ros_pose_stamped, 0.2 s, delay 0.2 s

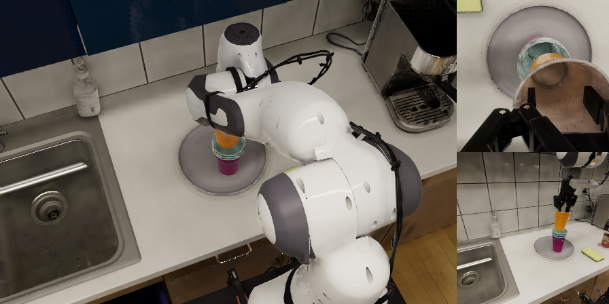R 511 -25 386, 11 2 -99, -3 100 2, 53. Camera -188 245 1427, 50 -19 -85, -35 -94 0
pose: {position: {x: 0.5112, y: -0.0249, z: 0.3859}, orientation: {x: -0.015, y: 0.998, z: 0.009, w: 0.058}}
gripper: {position: 0.0531}

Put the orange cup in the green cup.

pose: {position: {x: 0.5141, y: -0.0268, z: 0.3930}, orientation: {x: 0.000, y: 0.998, z: 0.003, w: 0.061}}
gripper: {position: 0.0535}
